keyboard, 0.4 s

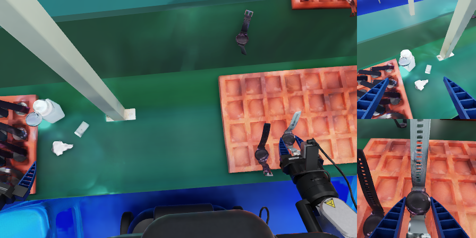R 355 981 108, -11 61 78, 99 0 14, 44. L -426 801 37, 24 56 79, 95 2 -30, 102. Camera 1040, 0 98 18, 100 0 0

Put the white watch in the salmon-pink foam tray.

R> a8 r6 s35 k1 q2 x44
